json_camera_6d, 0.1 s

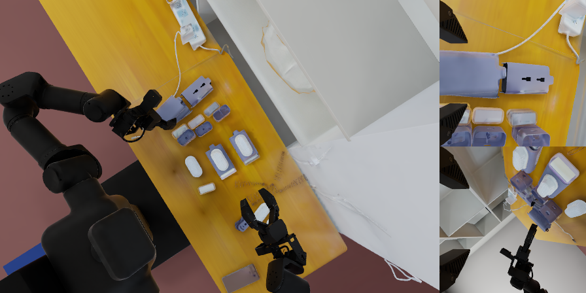R 108 159 1024, -48 -86 18, -71 26 -66, 92. L -213 -139 1193, 29 -25 92, 71 71 -3, 90. Camera 1287, 1 -4 -100
{"right": {"position": [0.108, 0.159, 1.024], "rotation": [-0.521, 0.441, 0.731, -0.705, 0.260, -0.660], "gripper": 0.092}, "left": {"position": [-0.213, -0.139, 1.193], "rotation": [0.646, -0.661, -0.382, 0.706, 0.708, -0.031], "gripper": 0.090}}

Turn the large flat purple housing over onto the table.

{"right": {"position": [0.108, 0.159, 1.024], "rotation": [-0.520, 0.441, 0.732, -0.707, 0.259, -0.658], "gripper": 0.092}, "left": {"position": [-0.214, -0.139, 1.221], "rotation": [0.646, -0.668, -0.369, 0.712, 0.702, -0.024], "gripper": 0.090}}
